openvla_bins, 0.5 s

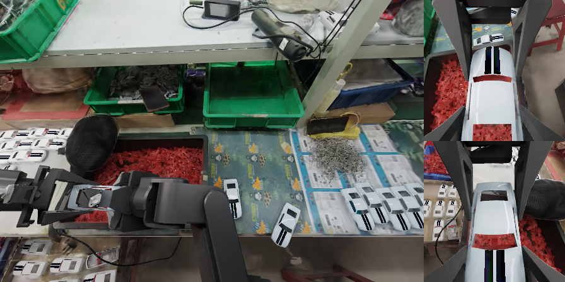R -204 122 370, -85 13 51, 5 -94 33, 51. L -257 119 367, 80 23 56, -5 94 -33, 51. Camera 634, -4 -52 -85

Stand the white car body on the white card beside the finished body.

128 128 128 128 128 128 183 128 128 127 128 128 128 97
